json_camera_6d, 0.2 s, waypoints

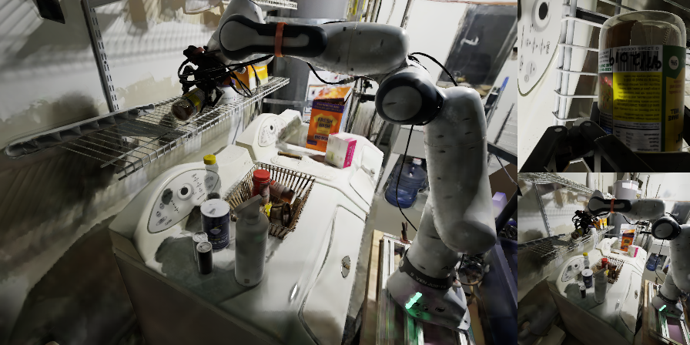R -219 -226 830, -56 67 49, -80 -60 -10, 70. Camera 620, 5 -85 -52
{"arm": {"position": [-0.219, -0.226, 0.830], "rotation": [-0.228, 0.445, -0.866, -0.798, -0.595, -0.095], "gripper": 0.070}}

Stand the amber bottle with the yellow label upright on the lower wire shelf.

{"arm": {"position": [-0.222, -0.262, 0.814], "rotation": [-0.215, 0.655, -0.725, -0.800, -0.544, -0.254], "gripper": 0.030}}
